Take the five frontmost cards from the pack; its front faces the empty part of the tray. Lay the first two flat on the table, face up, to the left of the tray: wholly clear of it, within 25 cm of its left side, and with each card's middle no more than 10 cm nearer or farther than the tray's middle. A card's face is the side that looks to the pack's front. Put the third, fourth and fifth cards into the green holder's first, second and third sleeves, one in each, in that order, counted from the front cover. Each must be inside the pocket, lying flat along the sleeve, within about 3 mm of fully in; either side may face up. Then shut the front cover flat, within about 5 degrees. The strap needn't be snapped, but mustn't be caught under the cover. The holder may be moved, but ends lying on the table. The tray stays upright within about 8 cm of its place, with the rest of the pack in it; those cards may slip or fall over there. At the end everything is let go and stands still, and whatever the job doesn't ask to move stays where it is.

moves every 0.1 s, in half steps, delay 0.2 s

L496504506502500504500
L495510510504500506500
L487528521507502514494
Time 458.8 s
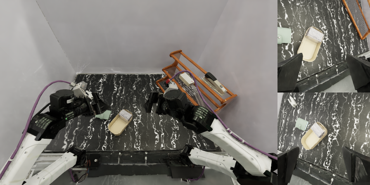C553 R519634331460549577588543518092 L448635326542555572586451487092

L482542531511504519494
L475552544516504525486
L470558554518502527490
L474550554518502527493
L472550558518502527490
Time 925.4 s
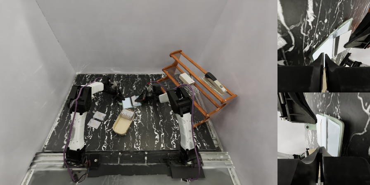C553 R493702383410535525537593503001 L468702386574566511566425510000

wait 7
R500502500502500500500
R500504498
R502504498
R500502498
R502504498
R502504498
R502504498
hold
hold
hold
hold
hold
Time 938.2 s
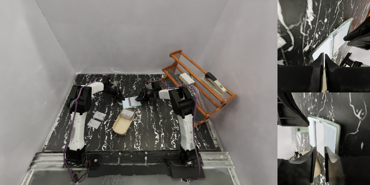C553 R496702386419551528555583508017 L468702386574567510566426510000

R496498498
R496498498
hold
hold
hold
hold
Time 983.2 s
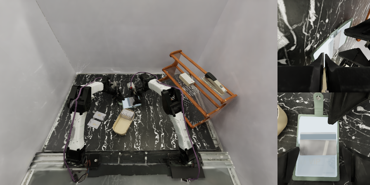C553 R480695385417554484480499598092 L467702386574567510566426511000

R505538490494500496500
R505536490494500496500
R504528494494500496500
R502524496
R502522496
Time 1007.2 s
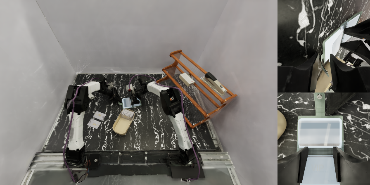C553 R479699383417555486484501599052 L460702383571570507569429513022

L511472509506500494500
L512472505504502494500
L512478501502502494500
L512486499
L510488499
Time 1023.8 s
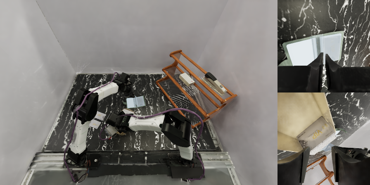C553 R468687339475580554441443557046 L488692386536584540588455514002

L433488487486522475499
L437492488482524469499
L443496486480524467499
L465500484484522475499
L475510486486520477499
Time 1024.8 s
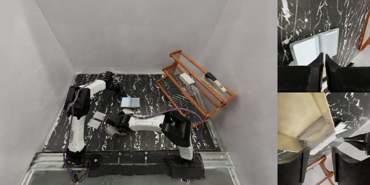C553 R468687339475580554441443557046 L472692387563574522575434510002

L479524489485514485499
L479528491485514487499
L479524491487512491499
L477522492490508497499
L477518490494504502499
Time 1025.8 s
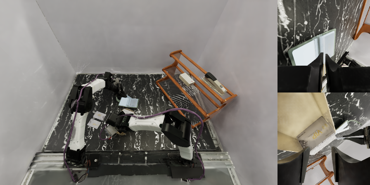C553 R468687339475580554441443557046 L472694388574566509566425507002

L490512499
L494512500
L494510500
L496510500
L496508500
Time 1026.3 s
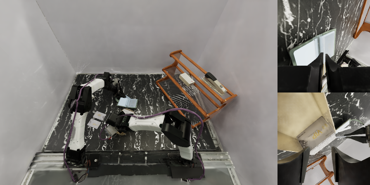C553 R468687339475580554441443557046 L470695387575566508566425508002

L496508500
L496508500
L496508500
L496508500
L496508500
L496508500
L496508500
L496508500
L496508500
L500506498500498502514
L504506496498498502508
L506500498500500502513
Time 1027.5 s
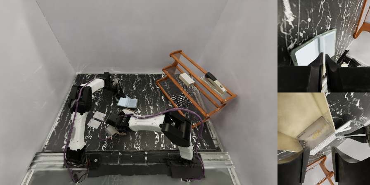C553 R468687339475580554441443557046 L470695387574566508566425508003

L524470500505504490505
L530454502509506485500
L534450504511508483500
L534452502509508483500
L534452502509508481500
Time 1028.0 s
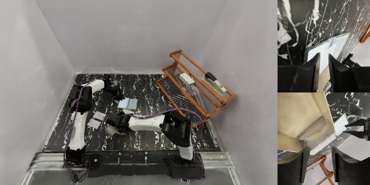C553 R468687339475580554441443557046 L466701386568573507572432514015

L524446502509508481500
L514442501509506483500
L512444499509506483500
L506438502509506483500
L498432500509506483500
L492426501509506483500
L490420503511506483500
L498420506515506483500
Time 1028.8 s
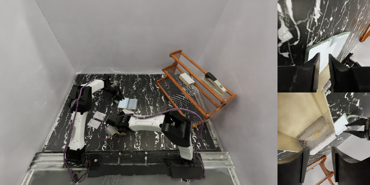C553 R468687339475580554441443557046 L465701385568573506572432515016

L507420512517506483500
L515420513519506483500
L517420515519506483500
L517420517519504483500
L519420517519504483500
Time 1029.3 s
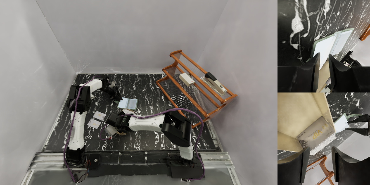C553 R468687339475580554441443557046 L462701384568574504572433517016

L517424515517504483500
L517436513515504483500
L515460509509504487500
L510486505503502490500
L506502502
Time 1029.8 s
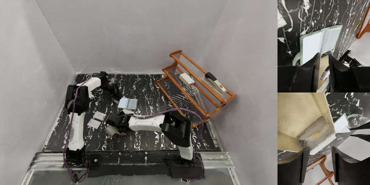C553 R468687339475580554441443557046 L463692386571570508570429511016

L502508500
L500512500
L498514498
L498514498
L498514496
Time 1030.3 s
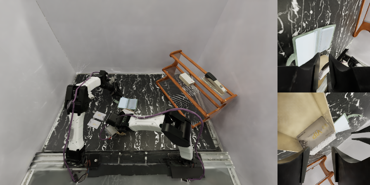C553 R468687339475580554441443557046 L464690386574567509567426508016

L498514496
L498514496
L498514496
L498514496
R500506502502504500500 L500512496
R500512504 L500512496
R500512504 L500512496
R498518504502506500500 L500512496
R496522506502508500500 L500508496
R496524506500508500500
R496524506500508500500
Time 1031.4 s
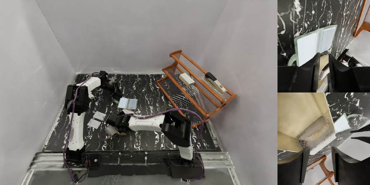C553 R468687339475580554441443557046 L464691386574567508567426510016

R496524506500508500500
R496524504500506500500
R494524504502506500500
R494524504
R496522504
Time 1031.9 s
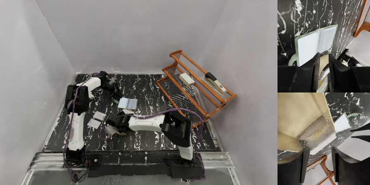C553 R468687339475580554442443558046 L464691386574567508567426510016

R496512504
R494498502
R494492502
R494494500
R498496500
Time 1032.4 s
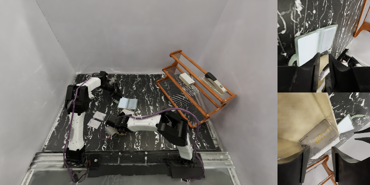C553 R468691340477580555443443559046 L464691386573567508567426510016

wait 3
R500502498
R500504496
R500504496
R500504496
R502504496
R502504496
R502504496
R502506498
R502506498
R504506498
R504506500
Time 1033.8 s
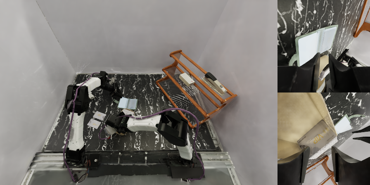C553 R467690340476579556444442559046 L464692386573568508567426510016

R504506498
R504506498
R504506498
R504506500
R504510500
R502516500
R504518498
R504520498
R504518498
R502516498
R500512500
R500510500
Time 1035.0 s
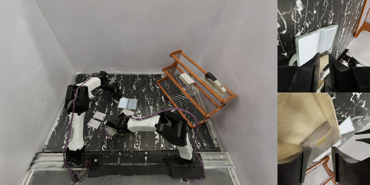C553 R468693339476580555443442559046 L464692386573568508567426510016

R500506500
R500504500
R500504500
R500506500
R500504500
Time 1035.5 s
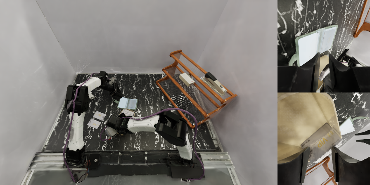C553 R468693339476580556444442559046 L464692386573568508567426510016

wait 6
R500502496
R500502494
R499504492
R497504488
R499504486496500498500
R499504484
R499498484
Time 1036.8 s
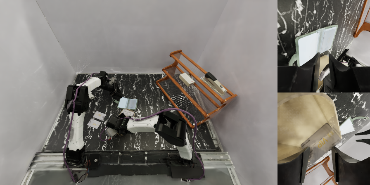C553 R468694339476579557444441558046 L464692386573568508567426510016

R499492486496500496500
R499486488496500496500
R497478490
R498478498
R498478506
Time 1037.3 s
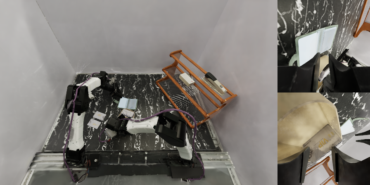C553 R467694337477579556443442559046 L464692386573568508567426510016

R496482506
R496484506
R494484504
R494484504
R494484506
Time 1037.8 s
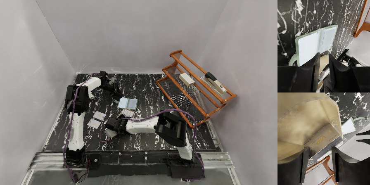C553 R468693337478580556443443559046 L464692386573568508567426510016

R494484506
R494484506
R494484504
R496488502
R498492502
R500494502
R500492502
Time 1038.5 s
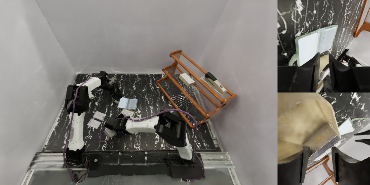C553 R467692337478581555443444559046 L464692386573568508567426510016

R500494502
R500494502
R500494502
R500494502
R500494502
R500494502
R498494502
R498494500
R500500498499506508493
R500506496497514514493
R502510496495518518488
R504516494493522521492
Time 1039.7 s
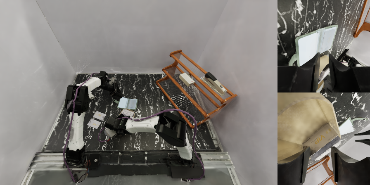C553 R467692337478581555443444560042 L464692386573568508567426510016

R504516494493518517495
R506514494495514512500
R506514496497510508500
R506512496496506506500
R506512496498506504500
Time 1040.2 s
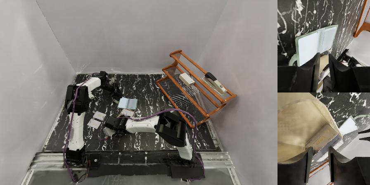C553 R467692337477580555452442565033 L464692386573568508567426510016

R504512496498504504500
R504510498
R502506498
hold
hold
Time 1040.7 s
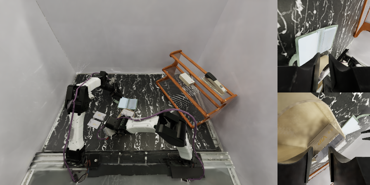C553 R468694337477581554454442567033 L464692386573568508567426510016

hold
hold
hold
R502502498496506504500
R502502498495514510500
R502502498491522517495
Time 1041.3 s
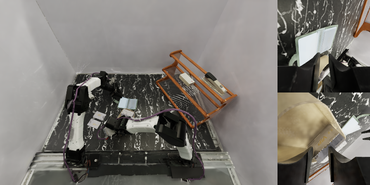C553 R468694337476580554455441567033 L464692386573568508567426510016

R502502500489526519495
R502500502489528521493
R500498502490530523500
R498496502490528523494
R496494502489528521500
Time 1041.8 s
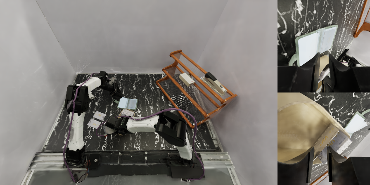C553 R469695337476581554469441575026 L464692386573568508567426510016

R494490504489526521495
R492488507491526521500
R492486507491524519495
R490484507493522519500
R488482505495514514500
